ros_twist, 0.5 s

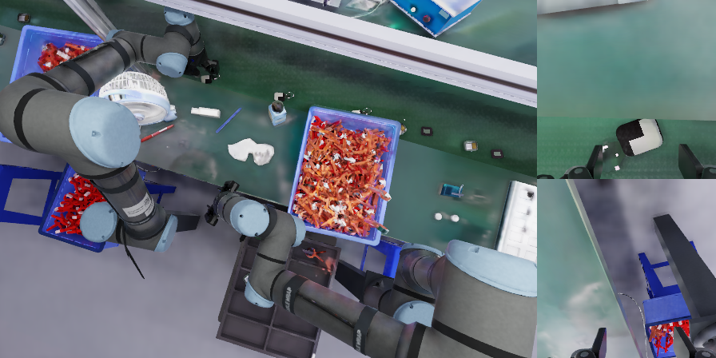R 164 182 162, 8 47 -88, -97 24 5, 60. L 617 404 48, 0 0 -100, -3 100 0, 67. Camera 149 1 1008, 15 4 -99, 29 -96 0

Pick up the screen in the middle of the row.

right_twist: {linear: {x: 0.072, y: 0.002, z: 0.191}, angular: {x: 0.61, y: -0.02, z: -0.18}}
right_gripper: {position: 0.060}
left_twist: {linear: {x: 0.000, y: 0.000, z: 0.000}, angular: {x: 0.00, y: 0.00, z: 0.00}}
left_gripper: {position: 0.068}
